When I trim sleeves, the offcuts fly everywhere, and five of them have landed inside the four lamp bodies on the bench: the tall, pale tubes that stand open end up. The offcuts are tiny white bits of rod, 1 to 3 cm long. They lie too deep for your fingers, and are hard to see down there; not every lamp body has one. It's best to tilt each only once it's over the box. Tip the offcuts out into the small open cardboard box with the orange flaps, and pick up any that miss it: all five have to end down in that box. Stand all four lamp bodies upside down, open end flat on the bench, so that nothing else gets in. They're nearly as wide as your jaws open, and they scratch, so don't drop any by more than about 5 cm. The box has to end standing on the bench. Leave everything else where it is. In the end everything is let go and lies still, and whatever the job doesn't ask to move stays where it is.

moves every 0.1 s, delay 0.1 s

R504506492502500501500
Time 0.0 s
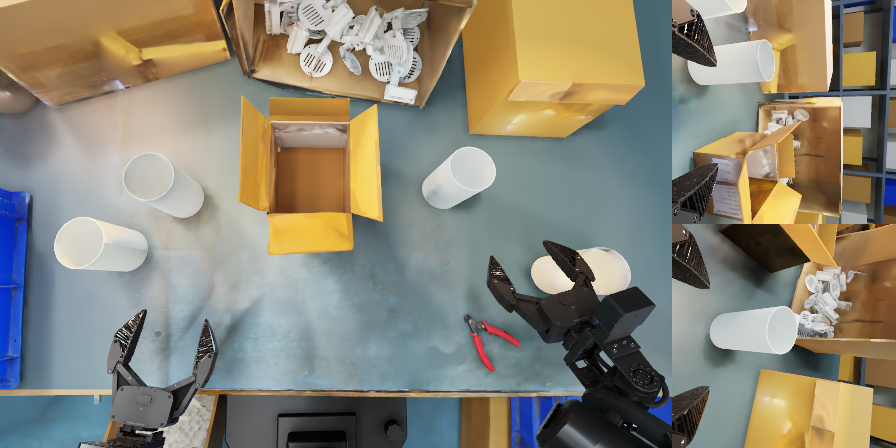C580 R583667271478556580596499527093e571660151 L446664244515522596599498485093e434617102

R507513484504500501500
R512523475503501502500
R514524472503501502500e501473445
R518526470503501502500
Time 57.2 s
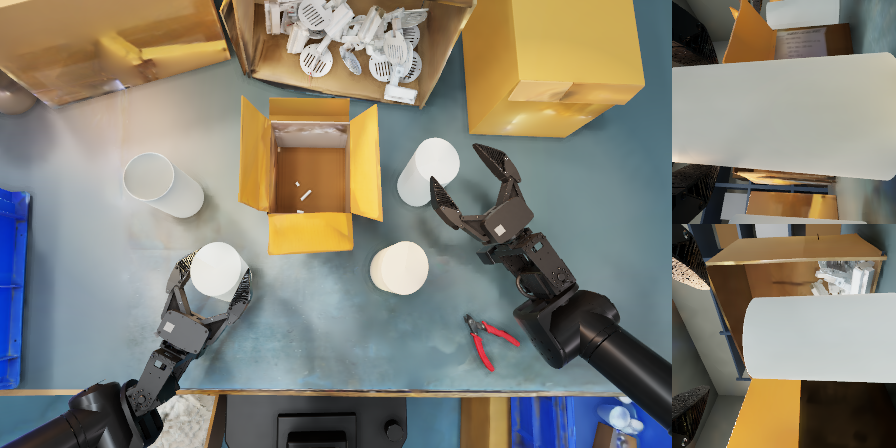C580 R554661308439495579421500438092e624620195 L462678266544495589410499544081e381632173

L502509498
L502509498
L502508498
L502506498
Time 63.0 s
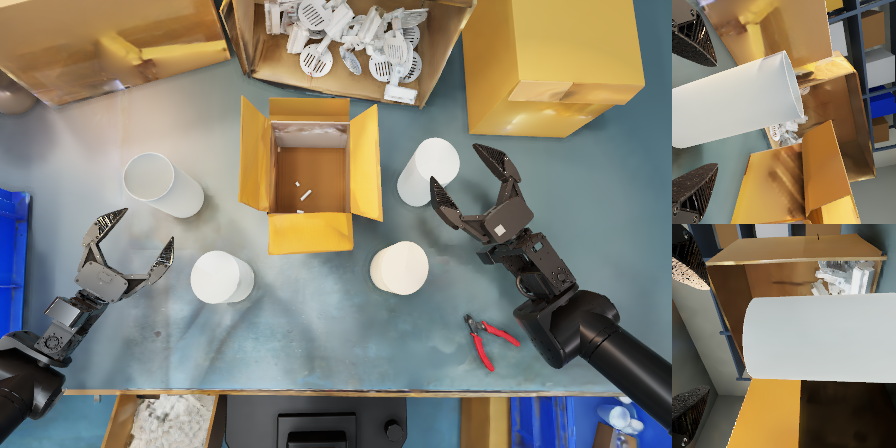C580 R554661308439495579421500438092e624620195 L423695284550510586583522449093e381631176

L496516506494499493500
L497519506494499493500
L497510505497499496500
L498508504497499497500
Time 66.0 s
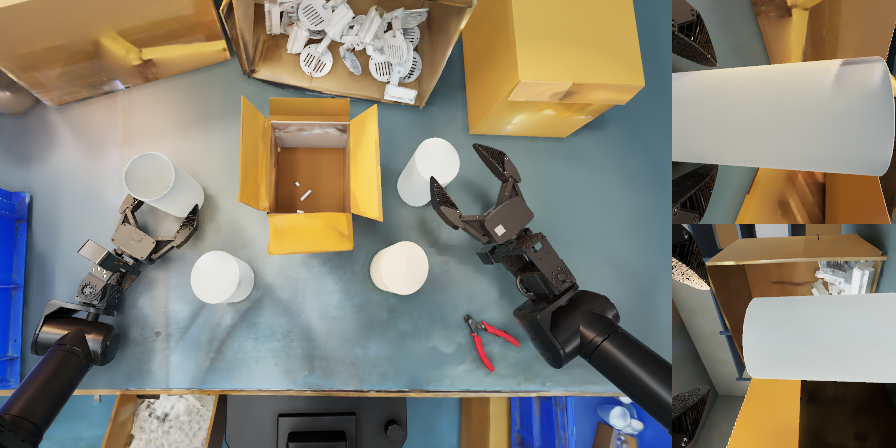C580 R554661308439495579421500438092e624620195 L429710304549514586587500450093e396647187

L504502506499500500493
L503501501499500500493
L502500500500500500486
L501501499500501500486
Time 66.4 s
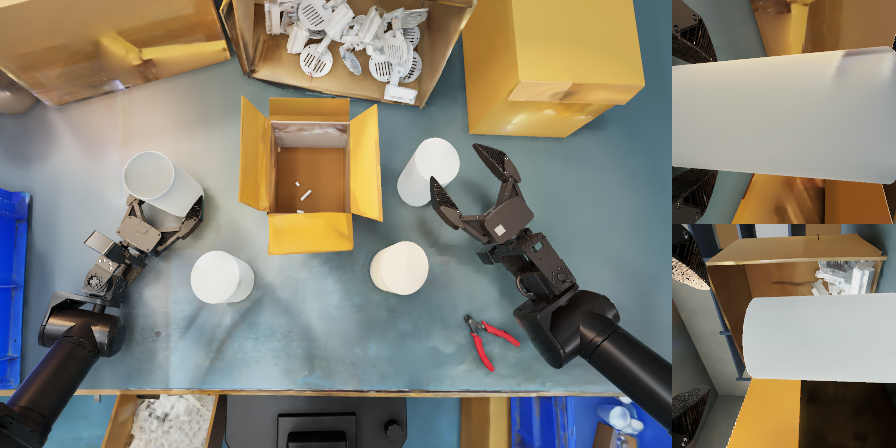C580 R554661308439495579421500438092e624620195 L431710307549514586587500450088e398648189

L501501499500501500493
L500501499500500500493
L501487500500500500493
L502472501
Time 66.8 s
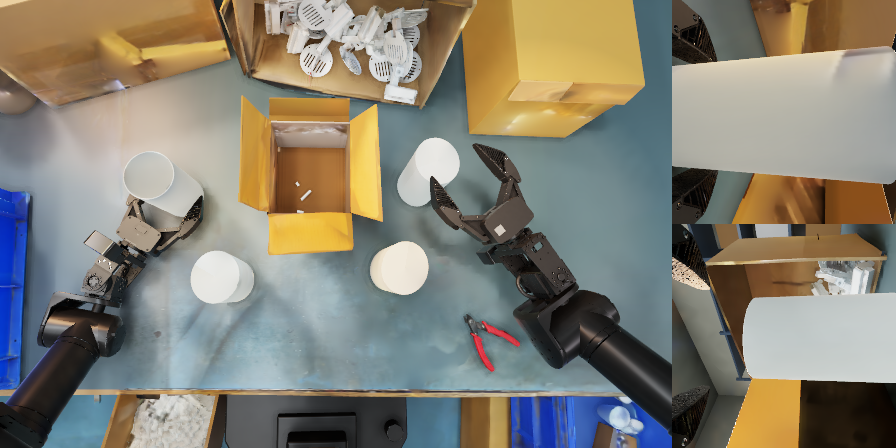C580 R554661308439495579421500438092e624620195 L431710307549514586587500450088e397647189

L507454507
L512447514
L517444520
L519444523502502499490
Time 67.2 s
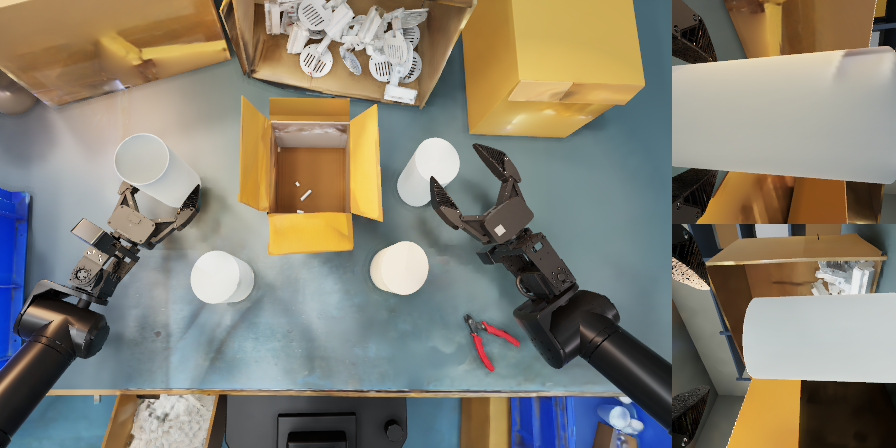C580 R554661308439495579421500438092e624620195 L434693311549516586587500450088e387637187

L521444526503502499490
L521445527503501499490
L522446528
L523447529
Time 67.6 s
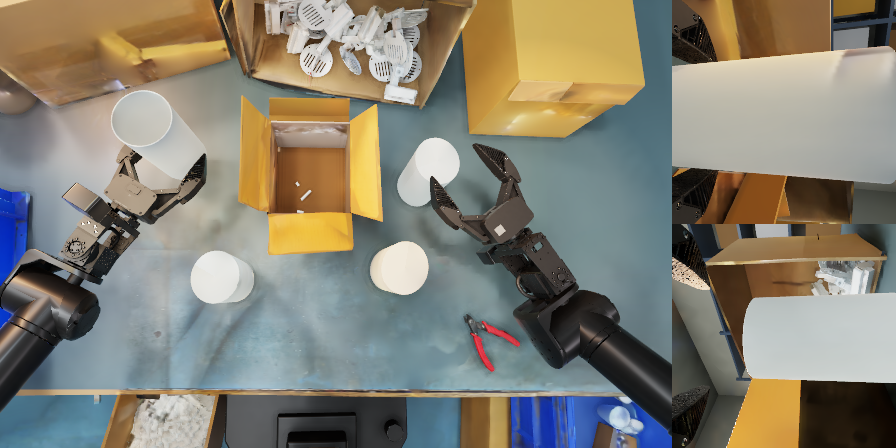C580 R554661308439495579421500438092e624620195 L441676320550514585586500449088e384632191

L525448530502501499490
L528448531503502498490
L528455527503502498490
L526463524
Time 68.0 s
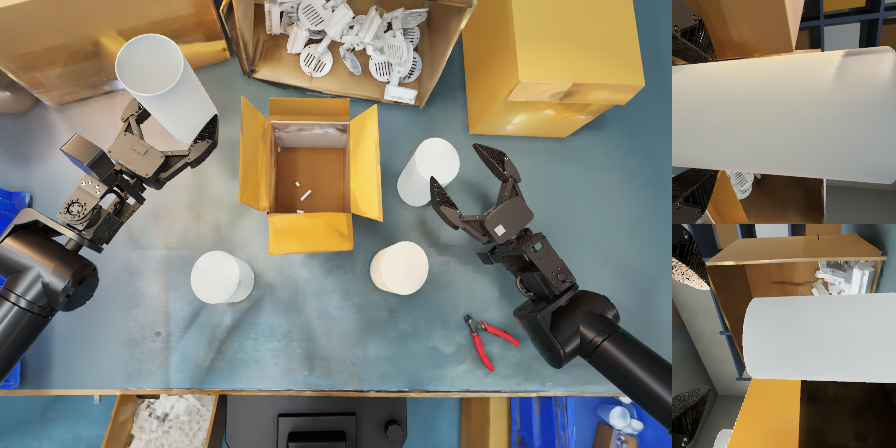C580 R554661308439495579421500438092e624620195 L451659332551513585586500449088e386630198

L516478514
L507488505
L501497501
L500498501
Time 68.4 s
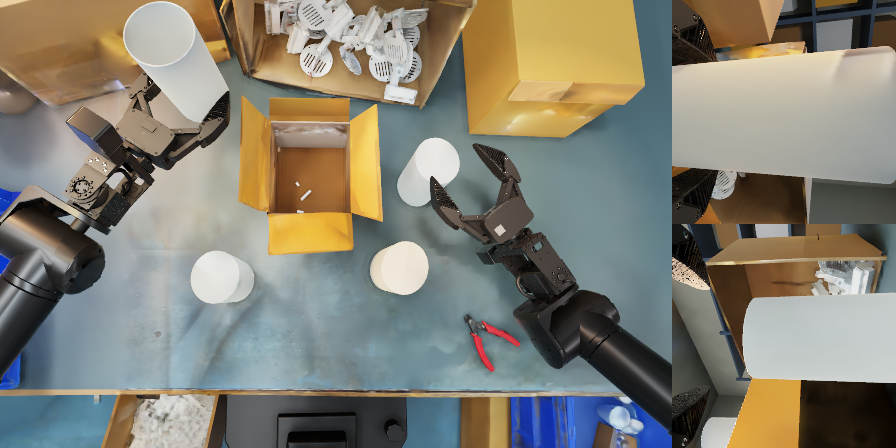C580 R554661308439495579421500438092e624620195 L456652336552512585585500448088e388631202

L500498501
L501497501
L501497500
L500498500
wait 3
L507494505
L515489511
